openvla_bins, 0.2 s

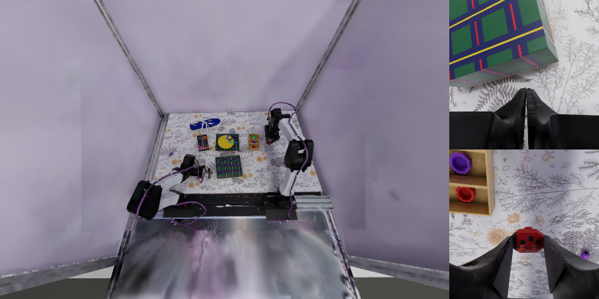R 307 -59 1015, -1 29 96, 100 -1 1, 34. L -90 154 971, 87 17 47, -11 98 -15, 0. Camera 958, -2 -50 -86

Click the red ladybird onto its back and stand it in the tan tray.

106 125 133 130 130 131 0 128 128 128 128 128 128 0
